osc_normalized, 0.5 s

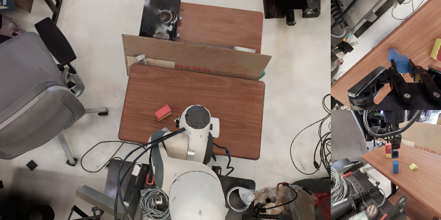R 469 32 112, -2 0 -100, 61 79 -1, 29. Camera 314 94 1239, 20 4 -98, 18 -98 0

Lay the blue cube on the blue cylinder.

[-0.020, -0.027, -0.096, 0.000, 0.000, 0.000, 1.00]
